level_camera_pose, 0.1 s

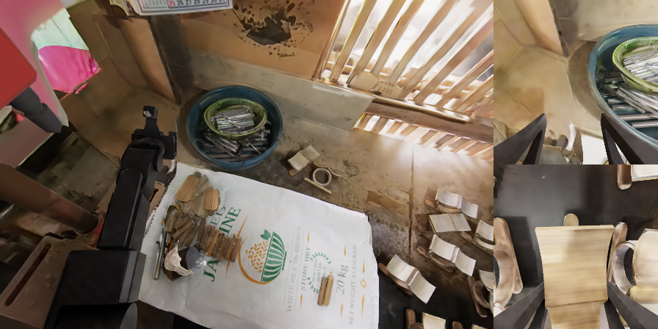R 539 629 -134, 14 99 4, 95 -12 -30, 53. L -240 511 394, -6 52 85, 99 13 -1, 57. Base. Camera 726, 1 87 50, 100 -1 0
R635657216514599504595488470053 L440628349494552585599513499057 B500500500

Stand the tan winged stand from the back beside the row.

R634660217514599504595488470012 L440628349494552585599513499058
